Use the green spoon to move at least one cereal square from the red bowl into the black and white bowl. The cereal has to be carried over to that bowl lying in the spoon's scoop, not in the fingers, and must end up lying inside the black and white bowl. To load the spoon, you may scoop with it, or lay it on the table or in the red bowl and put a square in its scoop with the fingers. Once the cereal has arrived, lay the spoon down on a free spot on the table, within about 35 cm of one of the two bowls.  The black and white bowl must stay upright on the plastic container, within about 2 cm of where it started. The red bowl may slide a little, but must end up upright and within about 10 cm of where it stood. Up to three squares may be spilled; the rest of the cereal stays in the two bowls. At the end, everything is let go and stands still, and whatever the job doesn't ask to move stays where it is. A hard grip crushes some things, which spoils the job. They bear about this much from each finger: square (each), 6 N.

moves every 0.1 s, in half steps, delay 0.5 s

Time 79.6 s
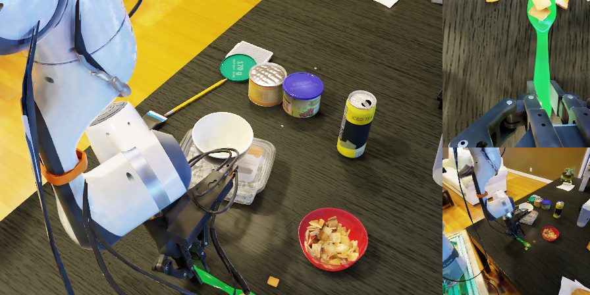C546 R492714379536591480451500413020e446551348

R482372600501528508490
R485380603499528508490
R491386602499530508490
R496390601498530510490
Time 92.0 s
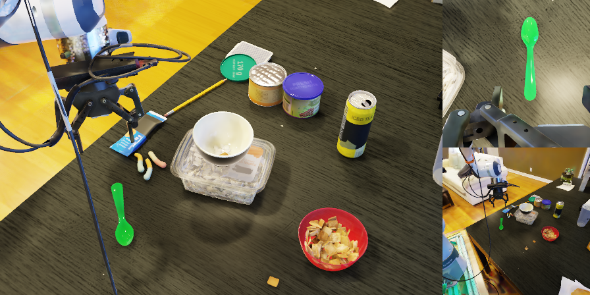C546 R449684424512592462404502473087e434551353

done
